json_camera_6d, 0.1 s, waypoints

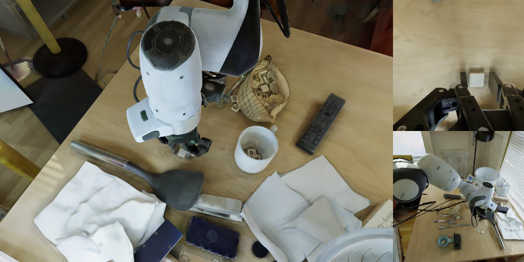R -33 48 635, 0 47 88, 92 34 -18, 33. Camera 596, 0 -47 -88
{"arm": {"position": [-0.033, 0.048, 0.635], "rotation": [0.381, -0.819, 0.430, 0.925, 0.336, -0.181], "gripper": 0.033}}

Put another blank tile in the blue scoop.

{"arm": {"position": [-0.033, 0.048, 0.635], "rotation": [0.384, -0.819, 0.427, 0.924, 0.340, -0.178], "gripper": 0.000}}
